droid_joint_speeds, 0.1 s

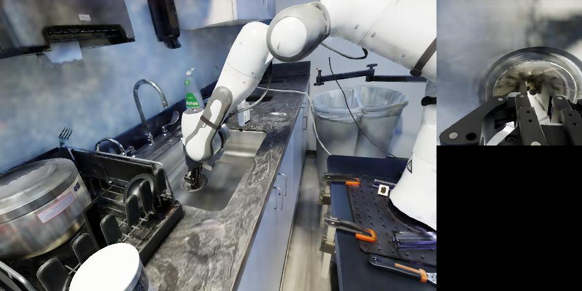R joints -8 60 0 -88 2 160 -8, 716 -99 -153, 19 -1 -98, 4 100 0, 23. Camera 294 536 402, 36 -81 -46, -93 -34 -14

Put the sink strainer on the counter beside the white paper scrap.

[0.00, 0.01, 0.00, 0.00, 0.00, 0.01, 0.00, 0.76]
